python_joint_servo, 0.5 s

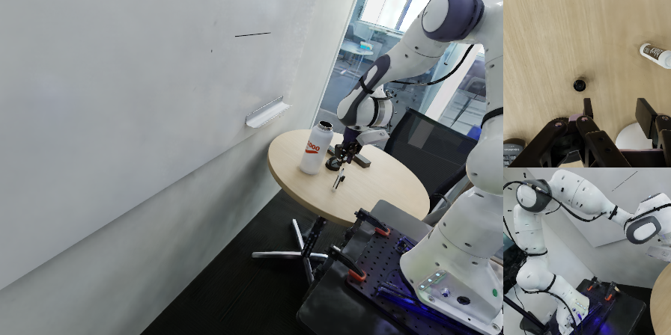R joints -31 37 -14 -120 4 158 -23, 386 -420 110, -7 -8 -99, 41 91 -11, 47. Camera 165 678 685, 42 -71 -56, -77 -61 19
arm.servo_j([-0.542, 0.653, -0.249, -2.103, 0.065, 2.757, -0.396])
arm.gripper.move(0.047)

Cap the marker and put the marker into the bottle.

arm.servo_j([-0.785, 0.722, -0.108, -1.994, 0.141, 2.721, -0.579])
